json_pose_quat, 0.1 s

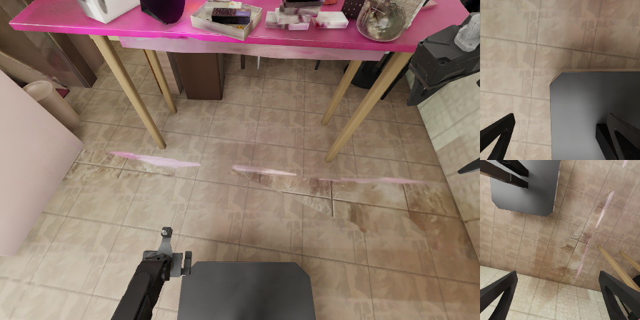R 360 -191 200, -1 5 -100, 98 17 0, 90. L 284 250 -398, 27 0 -96, -1 -100 0, 99. Base. Camera 217 26 381, 50 0 -87, 0 -100 0
{"right": {"position": [0.360, -0.191, 0.200], "rotation": [0.019, -0.643, -0.766, -0.017], "gripper": 0.090}, "left": {"position": [0.284, 0.250, -0.398], "rotation": [0.001, -0.991, 0.006, -0.134], "gripper": 0.099}, "base": [0.000, 0.000, 0.000]}

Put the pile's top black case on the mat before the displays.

{"right": {"position": [0.360, -0.192, 0.200], "rotation": [0.018, -0.643, -0.765, -0.018], "gripper": 0.089}, "left": {"rotation": [0.001, -0.991, 0.005, -0.135]}, "base": [0.010, -0.002, 0.003]}
